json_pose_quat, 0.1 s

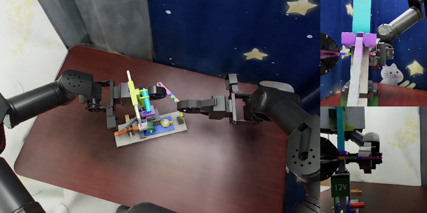R 453 23 196, -20 98 -1, -1 -2 -100, 5. L 485 96 194, 32 -95 1, -1 -2 -100, 5. Camera 148 14 969, 35 9 -93, 26 -97 0
{"right": {"position": [0.453, 0.023, 0.196], "rotation": [0.698, -0.709, -0.069, 0.076], "gripper": 0.005}, "left": {"position": [0.485, 0.096, 0.194], "rotation": [0.110, -0.119, 0.692, -0.704], "gripper": 0.005}}

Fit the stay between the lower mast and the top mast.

{"right": {"position": [0.453, 0.022, 0.196], "rotation": [0.698, -0.709, -0.069, 0.077], "gripper": 0.000}, "left": {"position": [0.485, 0.095, 0.194], "rotation": [0.111, -0.119, 0.692, -0.703], "gripper": 0.017}}
